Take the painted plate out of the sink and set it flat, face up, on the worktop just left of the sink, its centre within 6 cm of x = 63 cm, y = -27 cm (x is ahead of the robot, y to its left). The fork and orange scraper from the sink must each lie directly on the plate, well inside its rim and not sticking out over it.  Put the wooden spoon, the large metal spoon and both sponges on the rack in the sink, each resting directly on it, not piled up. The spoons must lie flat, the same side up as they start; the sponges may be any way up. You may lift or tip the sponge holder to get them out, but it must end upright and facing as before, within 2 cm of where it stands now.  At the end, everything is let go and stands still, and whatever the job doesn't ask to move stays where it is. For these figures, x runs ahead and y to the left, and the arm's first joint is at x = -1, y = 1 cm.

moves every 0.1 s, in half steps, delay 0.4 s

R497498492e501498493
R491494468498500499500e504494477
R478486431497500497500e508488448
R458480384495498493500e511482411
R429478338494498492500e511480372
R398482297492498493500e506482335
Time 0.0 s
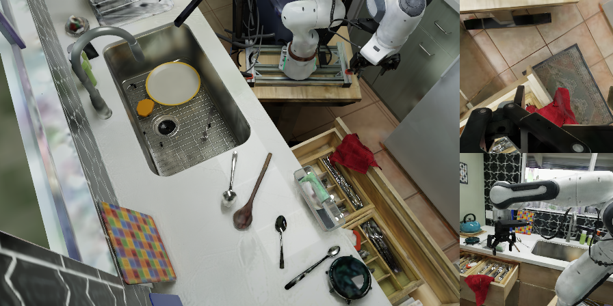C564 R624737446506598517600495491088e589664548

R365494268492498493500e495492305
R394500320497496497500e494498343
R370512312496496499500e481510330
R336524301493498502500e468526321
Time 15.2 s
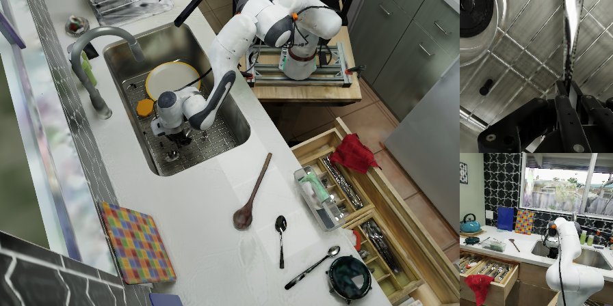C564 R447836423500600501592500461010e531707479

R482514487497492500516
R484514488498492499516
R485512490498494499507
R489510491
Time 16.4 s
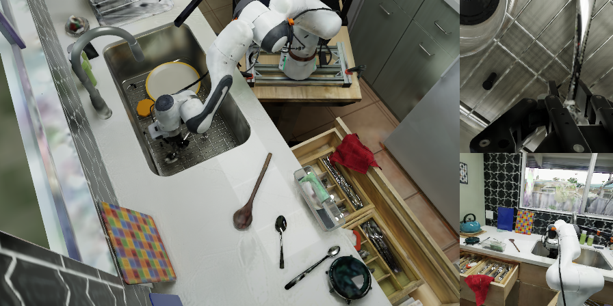C564 R443839422500600500593500464026e529712478

R506500502
R506500502
R506500502
R506500502
R506500502
R506500502
R506482502
R506466502
R507434501
R505404497
R528374480
R553358467
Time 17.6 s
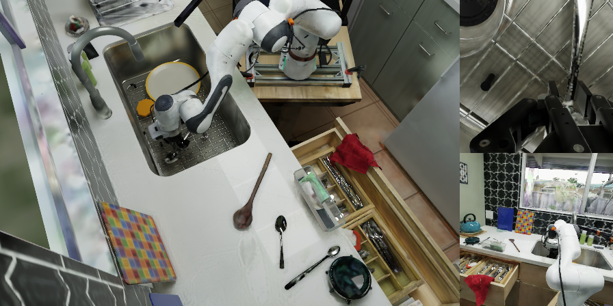C564 R444839422501600500593499464026e529711479

R579354455
R596356448503502505500
R599360448505502504500
R596362454506502505500
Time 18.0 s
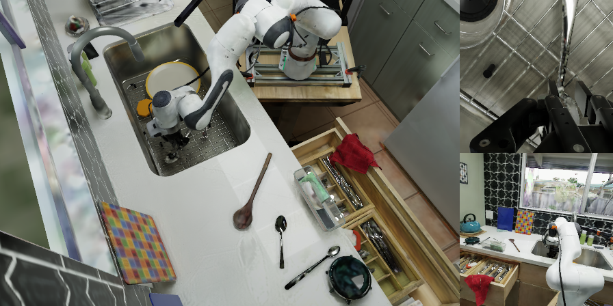C564 R446827418502600499594497465026e532705480

R588362460506502505508
R581362462506502508508
R573372462506502508505
R568384461506504508500
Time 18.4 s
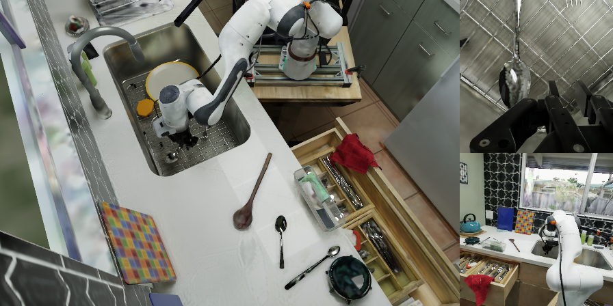C564 R460808407504600498594495467026e541694480

R568398456503504508500
R566408449503504508500
R561422445503506508500
R554432444505506510500
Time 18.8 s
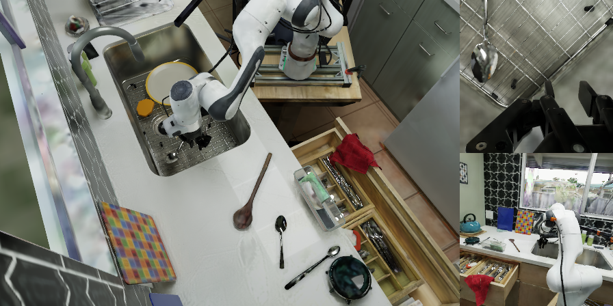C564 R474790398505600499595495468033e549687482

R543444450504506511500
R539452449504508511507
R539454446504508511507
R536456449504508511500
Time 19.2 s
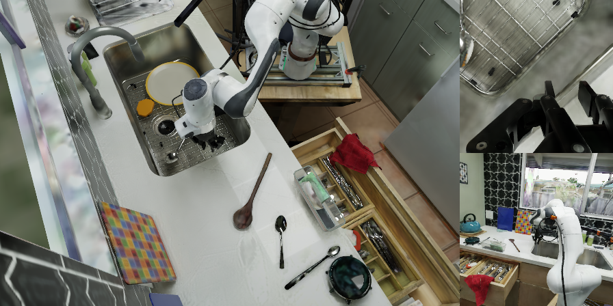C564 R486779389506600499595494469033e555683482

R539458444504508511500
R540462436504508511500
R535468438502508510500
R535474432502510510500
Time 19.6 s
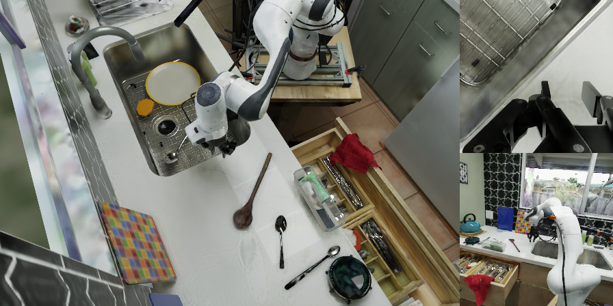C564 R496773381505600499595495468040e558683480

R535476430504510511500
R524482439502510513500
R527482433502508513500
R531482431502508513500
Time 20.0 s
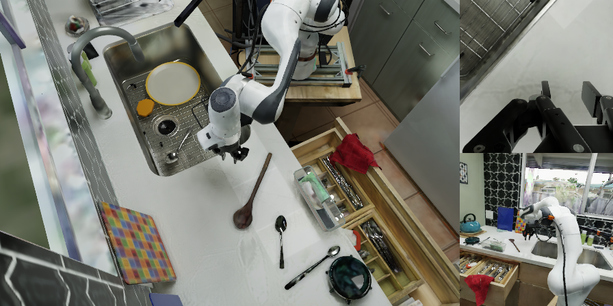C564 R505769373506600499594494467040e560684478

R524482436504508511500
R523486438502510513500
R516488442501510511500
R511492448501510511500
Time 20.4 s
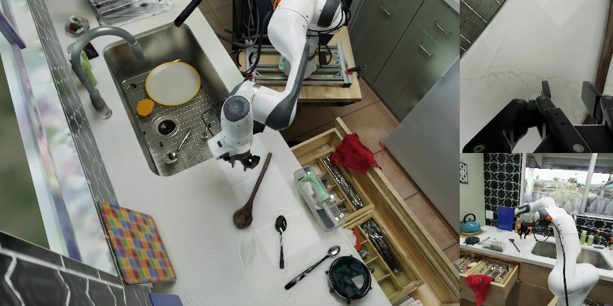C564 R514766365505600499594495466040e562687474

R507492453501508511500
R501494459501508511500
R495494466502508513500
R492496472502508513500
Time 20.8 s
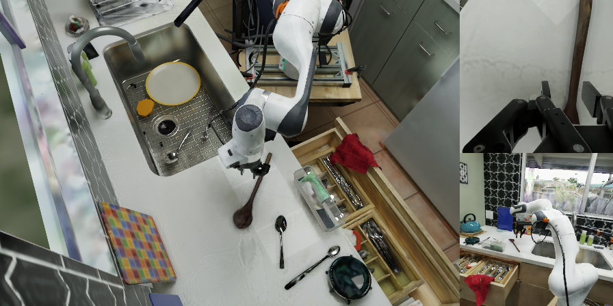C564 R521765358505600500594495465040e563691469

R491500474501508511500
R493502475501508511500
R494504476501508511500
R495504475501506511500
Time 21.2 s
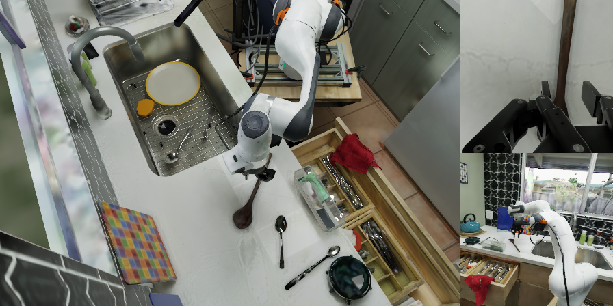C564 R523765354505600500593495464040e563694467

R493502478501506511500
R489498482501506511500
R485496487501508511500
R484494488501508511500
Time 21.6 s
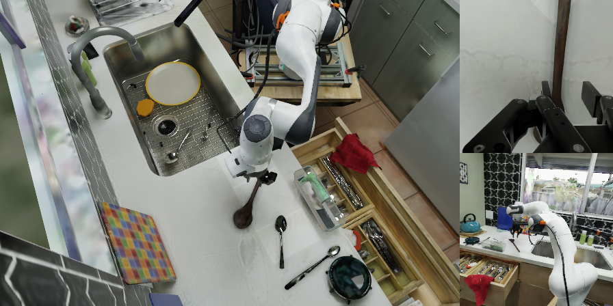C564 R525766353505600500593495464040e564696465

R482494490499508513500
R482494490499506513500
R487496491499504510500
R492498491499504507500
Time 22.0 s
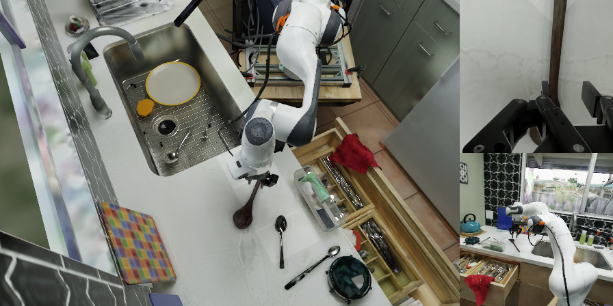C564 R526767352505600500593495464040e564697464

R494500492
R494502495
R494502498
hold
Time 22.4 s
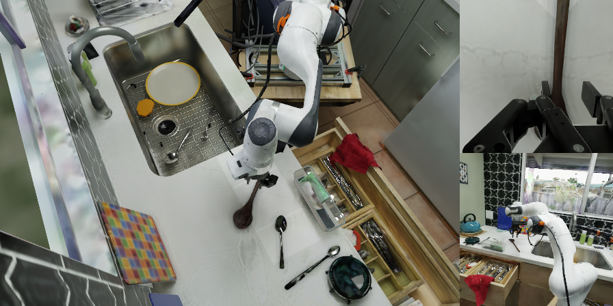C564 R524766351501600501592499462040e564698464

hold
hold
hold
hold
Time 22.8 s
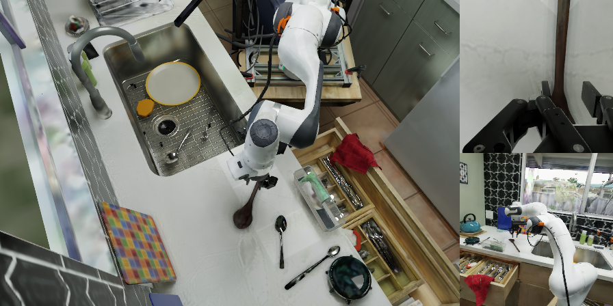C564 R524766350500600501592500461040e564698463

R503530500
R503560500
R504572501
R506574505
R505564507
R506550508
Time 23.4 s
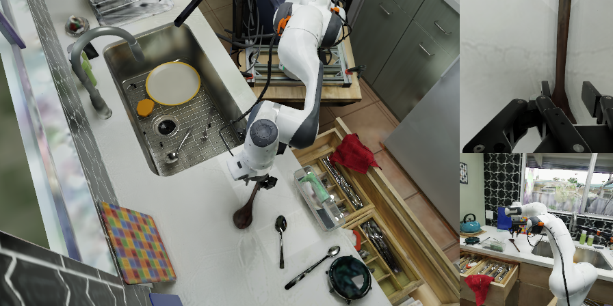C564 R523768350500600500592500461040e564699463

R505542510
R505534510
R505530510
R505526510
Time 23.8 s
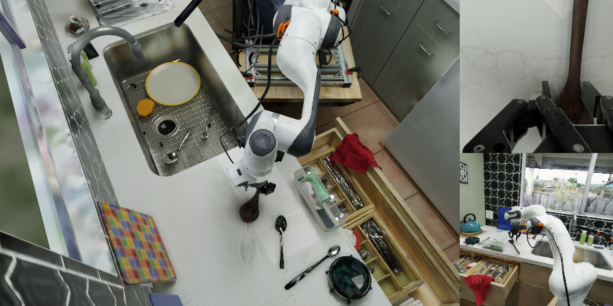C564 R523779349500600500592500461040e564700462

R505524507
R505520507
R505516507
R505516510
